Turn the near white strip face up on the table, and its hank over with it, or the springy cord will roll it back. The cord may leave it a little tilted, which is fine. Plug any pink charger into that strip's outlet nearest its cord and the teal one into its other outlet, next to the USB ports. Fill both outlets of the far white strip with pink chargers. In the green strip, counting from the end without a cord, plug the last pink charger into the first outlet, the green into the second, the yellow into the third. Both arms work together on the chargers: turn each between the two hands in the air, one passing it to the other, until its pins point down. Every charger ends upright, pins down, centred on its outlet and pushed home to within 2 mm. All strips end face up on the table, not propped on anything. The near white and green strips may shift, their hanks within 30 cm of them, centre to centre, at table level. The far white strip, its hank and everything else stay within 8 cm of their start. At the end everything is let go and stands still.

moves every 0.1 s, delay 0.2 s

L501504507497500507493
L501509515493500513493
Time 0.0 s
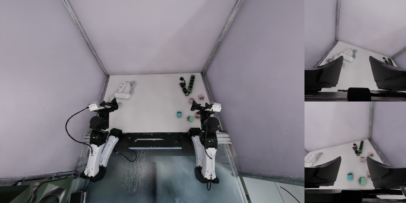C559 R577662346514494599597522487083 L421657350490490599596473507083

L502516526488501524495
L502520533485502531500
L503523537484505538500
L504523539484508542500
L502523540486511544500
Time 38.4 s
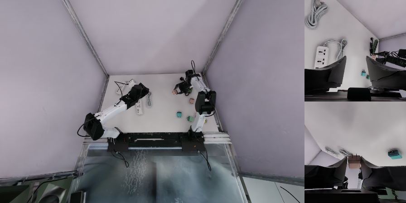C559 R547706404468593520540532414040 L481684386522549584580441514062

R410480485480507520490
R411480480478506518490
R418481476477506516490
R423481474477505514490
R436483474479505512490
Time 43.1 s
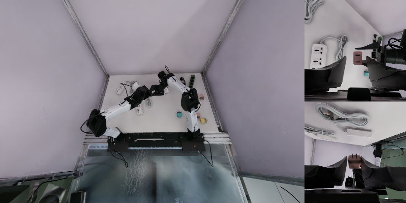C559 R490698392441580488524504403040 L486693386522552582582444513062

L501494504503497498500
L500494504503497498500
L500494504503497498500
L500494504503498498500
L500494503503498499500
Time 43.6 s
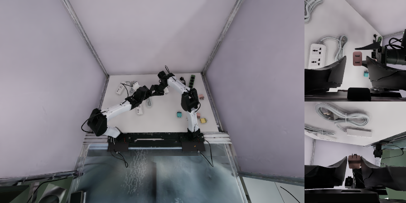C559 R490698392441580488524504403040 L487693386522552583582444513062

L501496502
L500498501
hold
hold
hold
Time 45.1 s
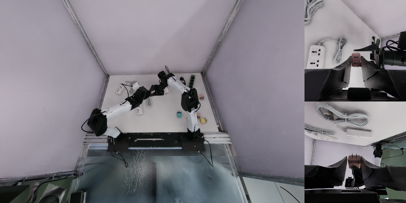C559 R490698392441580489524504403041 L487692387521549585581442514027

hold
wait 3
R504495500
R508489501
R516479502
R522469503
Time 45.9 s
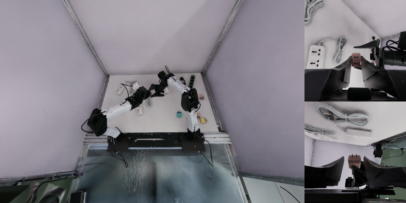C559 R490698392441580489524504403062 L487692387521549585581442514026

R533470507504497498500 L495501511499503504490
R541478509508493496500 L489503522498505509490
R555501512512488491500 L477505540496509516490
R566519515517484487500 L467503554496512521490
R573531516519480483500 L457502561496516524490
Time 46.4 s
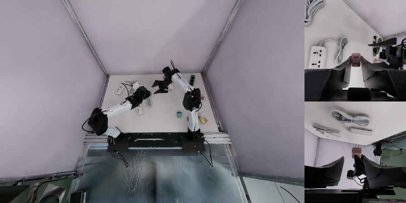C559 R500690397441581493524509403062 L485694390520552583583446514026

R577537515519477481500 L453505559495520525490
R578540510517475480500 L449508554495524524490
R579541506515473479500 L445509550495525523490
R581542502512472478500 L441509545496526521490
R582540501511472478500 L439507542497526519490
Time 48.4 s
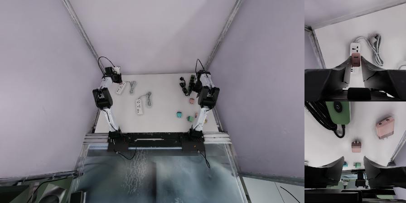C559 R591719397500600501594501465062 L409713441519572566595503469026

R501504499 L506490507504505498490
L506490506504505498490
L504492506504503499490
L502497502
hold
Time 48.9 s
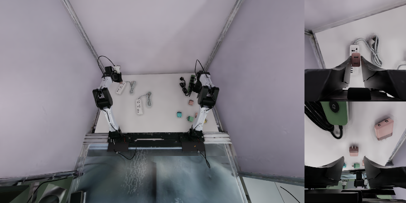C559 R592720396501600499594498466062 L410711442523570568594503466026

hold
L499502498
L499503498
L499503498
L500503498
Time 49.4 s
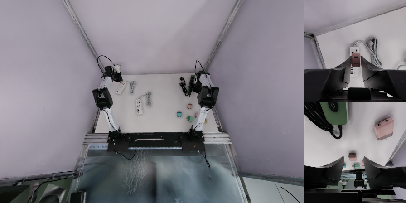C559 R592721396502600498594498466062 L411710443524568569593503465026

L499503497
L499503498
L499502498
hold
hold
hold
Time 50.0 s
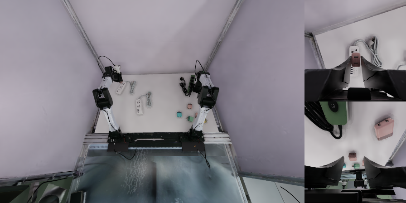C559 R592721396502600498594498466062 L411711443524569569593503465026

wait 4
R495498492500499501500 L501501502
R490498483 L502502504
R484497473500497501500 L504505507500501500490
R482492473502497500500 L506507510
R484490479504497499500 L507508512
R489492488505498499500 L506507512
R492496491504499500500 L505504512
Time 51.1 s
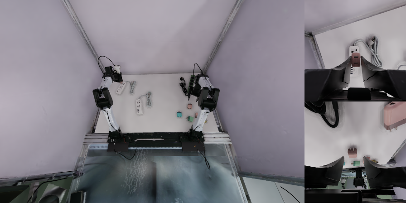C559 R588722386501600494595497469062 L411712443524569568593503465026

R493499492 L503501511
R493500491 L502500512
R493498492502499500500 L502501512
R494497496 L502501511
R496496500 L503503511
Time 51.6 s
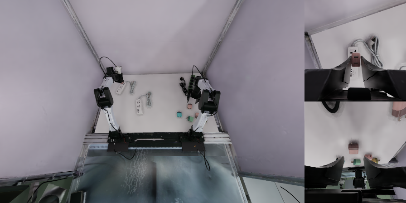C559 R585722380501600496596497471062 L412715444524570567593502464026

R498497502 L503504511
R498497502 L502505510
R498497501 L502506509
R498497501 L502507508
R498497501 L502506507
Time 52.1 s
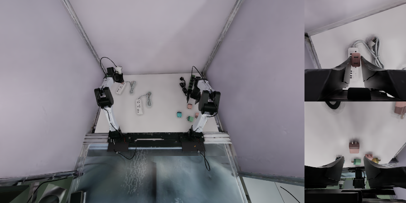C559 R584721380502600497596498472062 L412716445524569568593503464026

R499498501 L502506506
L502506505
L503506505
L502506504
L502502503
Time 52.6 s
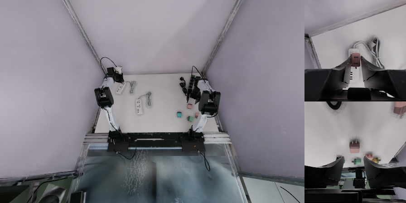C559 R584721380502600498596498471062 L412717446524569568593503464026

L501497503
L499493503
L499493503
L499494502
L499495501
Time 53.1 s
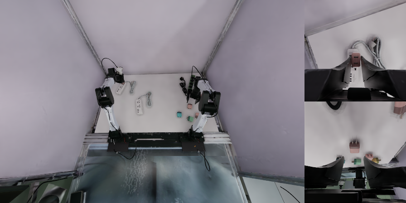C559 R584721380502600498596498471062 L413719446525569568593503464026

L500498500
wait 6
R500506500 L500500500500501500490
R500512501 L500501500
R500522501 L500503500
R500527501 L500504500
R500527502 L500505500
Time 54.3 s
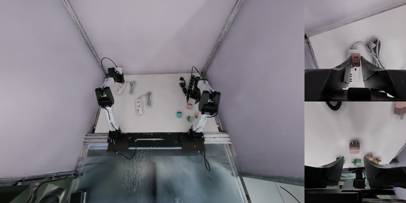C559 R584722380502600499596498471062 L413718447524569568593503464026

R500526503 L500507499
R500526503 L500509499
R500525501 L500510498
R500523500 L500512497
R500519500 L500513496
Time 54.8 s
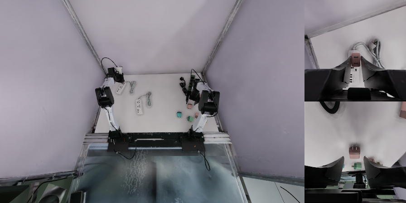C559 R584728380502600500596498471062 L413718448524568569593504464026

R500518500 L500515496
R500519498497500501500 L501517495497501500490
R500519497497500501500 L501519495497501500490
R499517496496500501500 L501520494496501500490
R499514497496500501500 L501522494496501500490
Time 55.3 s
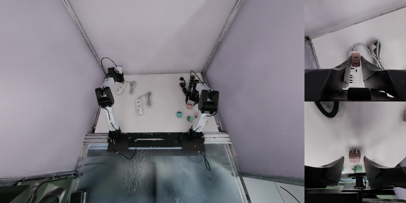C559 R584731381502600501596498471062 L413717448524567570593504464026

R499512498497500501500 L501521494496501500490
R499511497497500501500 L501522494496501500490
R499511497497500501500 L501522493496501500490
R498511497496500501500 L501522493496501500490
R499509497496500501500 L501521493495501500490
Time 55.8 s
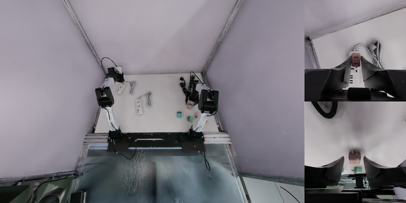C559 R584733381502600501596498471062 L413717449524566571593505464026

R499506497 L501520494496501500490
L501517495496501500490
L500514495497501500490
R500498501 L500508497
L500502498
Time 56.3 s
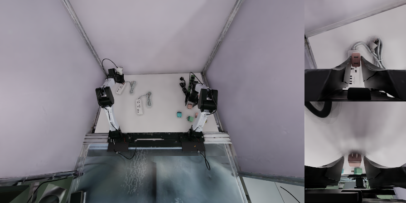C559 R583736380501600498596498471062 L413721447524568569593503464026

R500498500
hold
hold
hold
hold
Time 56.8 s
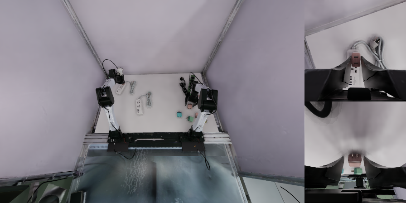C559 R583736380501600498596498471062 L413723447525569568593503463026

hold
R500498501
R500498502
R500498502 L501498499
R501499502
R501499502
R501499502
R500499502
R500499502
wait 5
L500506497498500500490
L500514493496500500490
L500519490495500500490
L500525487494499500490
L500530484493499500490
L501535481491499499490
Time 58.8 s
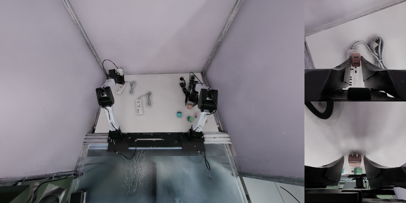C559 R583736381501600498596498471062 L413723447525568569593504463026

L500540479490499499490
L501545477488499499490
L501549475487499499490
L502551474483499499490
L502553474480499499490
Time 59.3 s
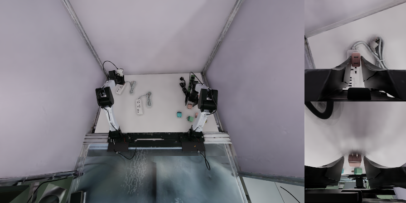C559 R583736381501600498596498471062 L413723447524565572593506463026

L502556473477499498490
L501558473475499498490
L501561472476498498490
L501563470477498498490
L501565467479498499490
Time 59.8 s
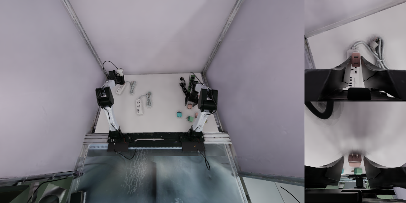C559 R583736381501600498596498471062 L413723447524566571593506463026

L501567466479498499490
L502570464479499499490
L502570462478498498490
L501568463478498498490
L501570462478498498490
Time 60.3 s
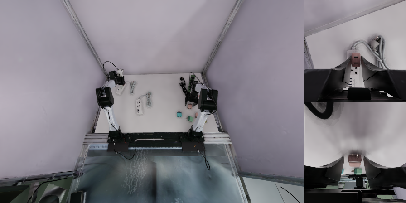C559 R583736381501600498596498471062 L413725446525566571593506463026

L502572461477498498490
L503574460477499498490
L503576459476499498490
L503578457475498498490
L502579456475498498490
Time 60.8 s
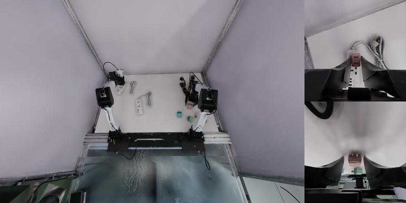C559 R583736381501600498596498471062 L413725446525564573592507463026

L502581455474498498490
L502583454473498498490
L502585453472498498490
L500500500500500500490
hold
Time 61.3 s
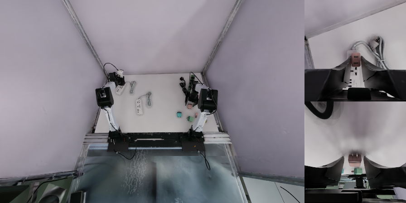C559 R583736381501600498596498471062 L413725446525561575592508463026

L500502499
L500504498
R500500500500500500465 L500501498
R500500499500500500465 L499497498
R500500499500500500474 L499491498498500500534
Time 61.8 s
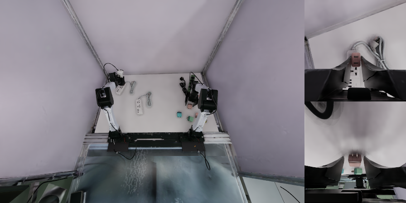C559 R583736381501600498596498471058 L414725446525561575592509463026

R500500499500500500488 L499486498498500500534
R500500499500500500487 L499475498499500500529
R500500499500500500488 L498458502
R500492499 L498439505505499501500
R500484499 L497425506507499501500
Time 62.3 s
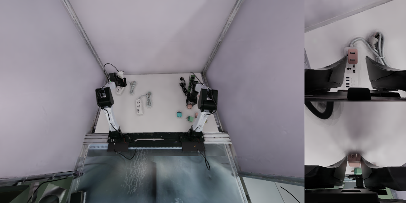C559 R583736381501600498596498471040 L414727443526566570592505462059

R500469499 L510422502506497499500
R500455500 L522428496504495496500
R491449505502502502490 L543440485500490492500
R481450507502505505490 L561448478498486488500
R458464513501512511490 L570452471497483486500
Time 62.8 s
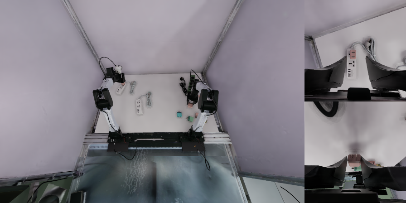C559 R584729382501600499596498471040 L416708442526565572593504463059

R438476517499518517490 L569457465496480484500
R422483521497522521490 L559461460496477483500
R415488524495525524490 L552463459496474482500
R413491522491527526490 L548470454496473480500
R412491519487528527490 L548473452498472479500
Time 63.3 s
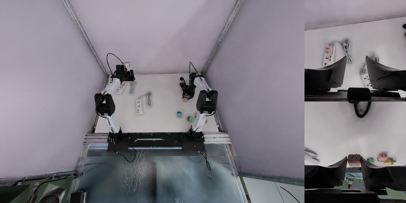C559 R567714390489599505590512459040 L447692428528564571596487474059

R411486515484528527490 L545481446499472477500
R410482514482527526490 L543486445500470475500
R409479508479526526490 L536488445502470473500
R409477504475525526490 L531486449505469471500
R411475499471524525490 L521484462507471473500
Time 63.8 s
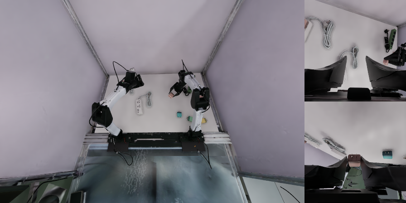C559 R535709398462593501569529433040 L470687403526565572594465498059

R412474496468522524490 L513483474508473475500
R416473491466520522490 L504482494508478482500
R420473487464518520490 L498485506507483488500
R434477486466515517490 L495486513506487493500
R446480488469512514490 L496488513506491496500
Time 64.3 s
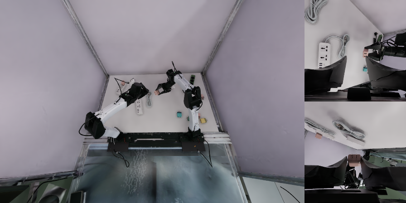C559 R504700397439579489543521412040 L481686384524559577581444517059

R467488493477508510490 L496490512505493497500
R482493499485506507490 L497490511505494498500
R493498501490504505490 L497492510505495498500
R496499501493502504490 L498494507503496499500
R497500501495501504490 L499497505502498500500
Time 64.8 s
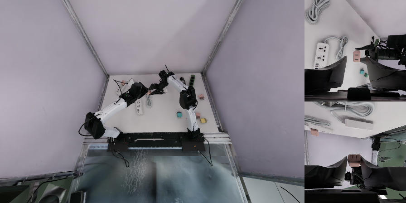C559 R488695393429567478532502405040 L480684386521555581577440521059

R497501501496500503490
R498502501497500503490
R499503502 L501501500
L501502500
L502502500
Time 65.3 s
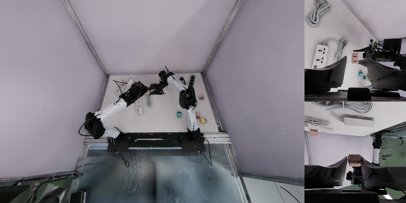C559 R487695393427564476530498405040 L480682388519552583576438521059

R501499502 L501502500
hold
hold
hold
hold
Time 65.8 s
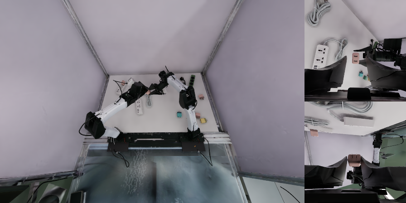C559 R487695393427563475530498405040 L480683388519553583576439522059

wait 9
L502503499
L504506500501500501500
L507510501
L508514502
L508514503
L507514503
L505514503
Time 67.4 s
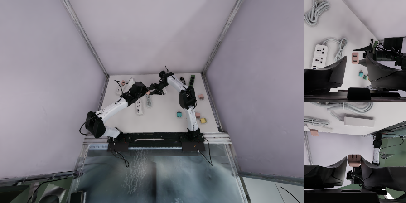C559 R487695394427563475530498405040 L482684388520553582577439521059

L504516503
L503516502
L503517502
L503516502
L502514501
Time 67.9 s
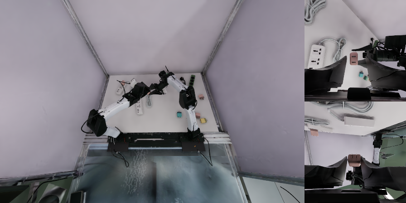C559 R487695394427563475530498405041 L485686389521553582577439519059

L500512500
L498511500
L497510500
L497510500
L497510499
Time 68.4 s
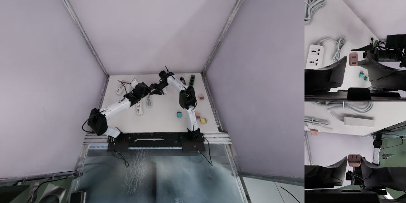C559 R487695394427563476530498405041 L486687390521553582577439519059

L497509499
L499505500
hold
hold
hold
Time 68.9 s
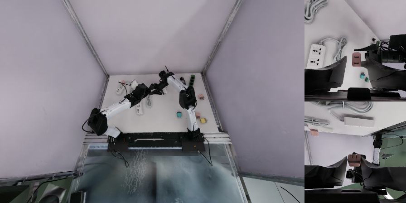C559 R487695394427564476530498405041 L485690390519553583577440521059

hold
hold
hold
L500501499500501501460
L500501499500501501460
L500500499500501500463
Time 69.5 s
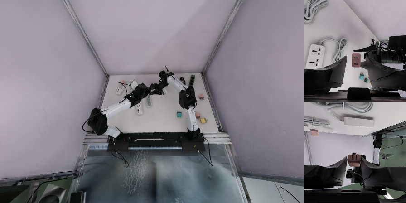C559 R487695394427564476530498405041 L485690390518552583577439521054

L500501499500501501485
L500500499500501501485
L500500499500501501485
R500500500500500500523
R500500500500500500523
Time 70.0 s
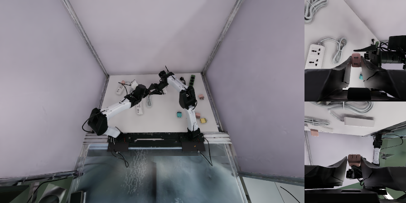C559 R487695394427564476530498405041 L485690390519552583576439521026

R500500500500500500520
hold
hold
hold
hold
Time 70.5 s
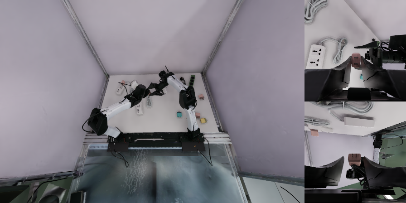C559 R487695394427564476530498405062 L485690390518552583577440521026

R505495501
R511491503
R522483506
R532479508500499499500
R546487513508496499500 L492502510499503505490
R556498515516493498500 L483506520497506510490
R569516518527489496500 L466511536496511518490
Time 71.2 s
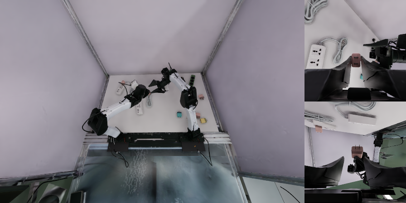C559 R493688398426564480529504404062 L485691390519552583578440520026

R576525521537486494500 L452514549495514523490
R581531520543483491500 L440515554495519526490
R583527519549480489500 L437515551495524527490
R584519518553478486500 L434514546496527526490
R584515517554477483500 L431513542497529524490
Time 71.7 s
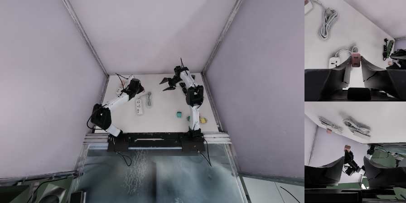C559 R520695408429570494537529412062 L468697404514562577590460516026

R586517514551476479500 L428511536499529522490
R587520512548476476500 L426510533500529520490
R588522508544476473500 L424509528502529518490
R589522505542476470500 L424507525503529516490
R590519501539476467500 L428507520505527514490
